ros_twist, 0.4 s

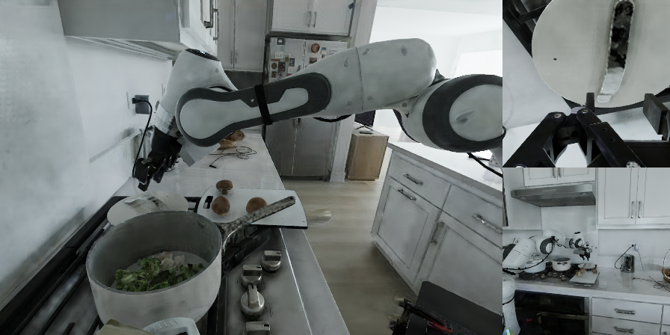R 791 317 138, 41 18 -89, -41 91 -1, 50. Camera 225 584 408, 61 -71 -35, -75 -66 5

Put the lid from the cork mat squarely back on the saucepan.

twist: {linear: {x: 0.018, y: 0.005, z: -0.107}, angular: {x: 0.00, y: -0.01, z: -0.12}}
gripper: {position: 0.050}
